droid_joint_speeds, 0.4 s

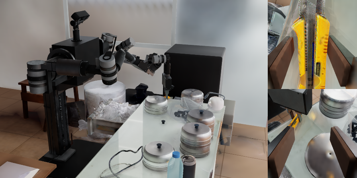R joints -1 98 19 -89 53 74 47, 467 118 255, 50 58 -64, 76 -65 0, 37. L joints 16 72 142 86 110 121 -82, 537 314 24, 1 0 -100, 42 -91 0, 33. Camera 1021 -1742 852, -32 88 -34, 94 34 0

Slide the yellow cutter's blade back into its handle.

[0.00, 0.00, 0.00, 0.00, 0.00, 0.00, 0.00, 0.49, 0.01, 0.00, 0.01, 0.00, 0.01, -0.01, 0.00, 1.00]
